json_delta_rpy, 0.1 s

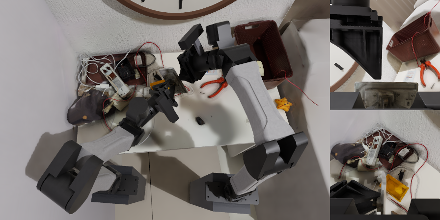R 364 -12 229, 27 69 -68, 86 -48 -15, 26. L 357 33 179, 76 -65 0, -47 -54 -70, 23. Camera -25 31 855, 38 2 -93, 7 -100 1

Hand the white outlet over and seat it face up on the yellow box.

{"right": {"position": {"x": 1.1, "y": 1.9, "z": -2.2}, "grip": 0.36}, "left": {"grip": 0.00}}
